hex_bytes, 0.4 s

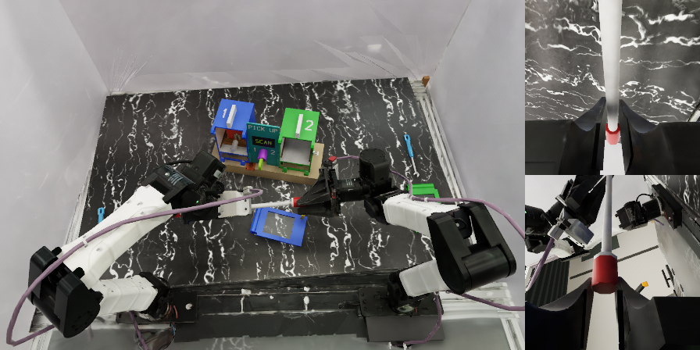R 74 778 380, -99 14 -4, 14 92 -36, 22. L -178 816 383, 14 95 26, 5 26 -96, 10. Camera 967, -2 86 51, 100 3 0

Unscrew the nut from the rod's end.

80480A7F97FF8021F0E5A7F87FD801800800800FFF
